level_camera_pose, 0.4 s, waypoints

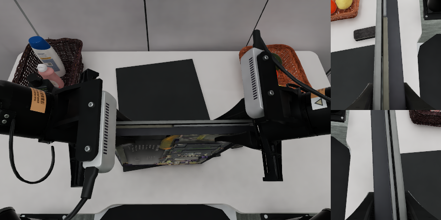R 97 350 157, -69 71 15, 0 -20 98, 27. L -63 338 147, 65 75 15, 6 14 -99, 24. Camera 688, 0 87 49, 100 0 0
R524587289431571515500480598027 L484584287565575515506514401024

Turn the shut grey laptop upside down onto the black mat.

R527588304429567521510479597044 L481588298570568521523507403039
